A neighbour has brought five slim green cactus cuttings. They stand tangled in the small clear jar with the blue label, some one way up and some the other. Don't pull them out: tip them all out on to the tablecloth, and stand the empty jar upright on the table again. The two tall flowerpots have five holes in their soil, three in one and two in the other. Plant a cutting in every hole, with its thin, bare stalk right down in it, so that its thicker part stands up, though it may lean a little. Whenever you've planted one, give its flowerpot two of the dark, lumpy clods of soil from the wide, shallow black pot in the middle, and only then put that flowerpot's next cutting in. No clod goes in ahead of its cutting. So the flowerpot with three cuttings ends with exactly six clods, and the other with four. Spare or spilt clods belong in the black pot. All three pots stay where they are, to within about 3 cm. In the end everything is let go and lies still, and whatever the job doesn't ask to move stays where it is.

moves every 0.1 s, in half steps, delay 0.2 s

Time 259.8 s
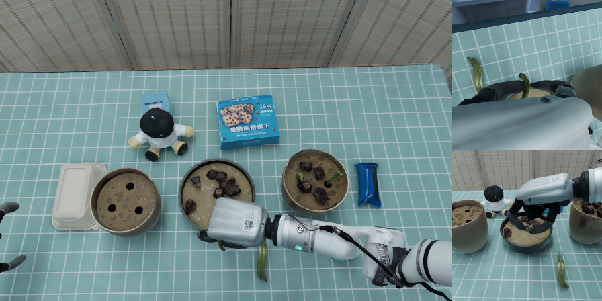C567 R489677273471591472406478526005e583596252 L388674275534581547494452587096e374600196

R419440522471514515500
R419444520469514517500
R421448523471516515500
R419448522469516515500
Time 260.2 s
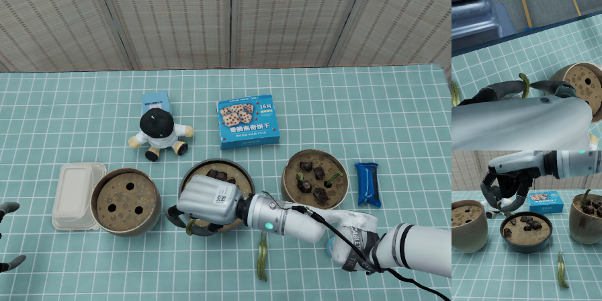C567 R473665278457579457412476541005e576594255 L388674275534581547494452587096e374600196

R425454519471514515500
R439464517477512513500
R451474512482510509500
R470482509490506506500
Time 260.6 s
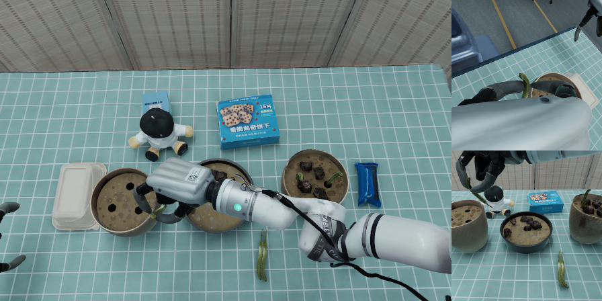C567 R459657282445565447420477555005e569595258 L388674275534581547494452587096e374600196

R474486507490504506500
R474488509490506506500
R474488507492504506500
R478488505492504506500
